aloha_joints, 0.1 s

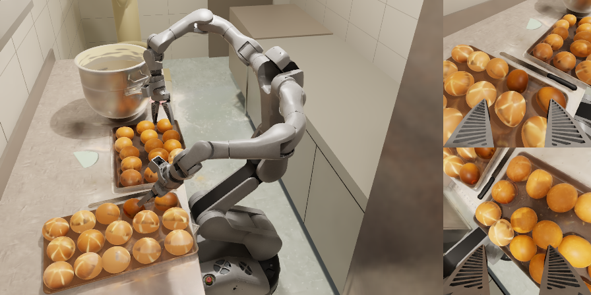R joints 55 -54 -149 -95 96 -62 35, 210 -278 192, 0 31 -95, 55 -80 -26, 118. L joints -3 69 91 -90 -53 36 -48, 376 237 171, 34 -52 -78, -84 -54 -1, 118. Base. Camera 511 1461 1227, -27 -78 -56, -94 33 0
[-0.052, 1.212, 1.584, -1.573, -0.929, 0.630, -0.832, 0.99, 0.956, -0.949, -2.602, -1.656, 1.669, -1.090, 0.609, 0.98, 0.000, 0.000, 0.000]

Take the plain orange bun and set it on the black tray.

[-0.052, 1.214, 1.584, -1.576, -0.929, 0.631, -0.833, 1.00, 0.956, -0.949, -2.602, -1.656, 1.669, -1.090, 0.609, 1.00, 0.000, 0.000, 0.000]
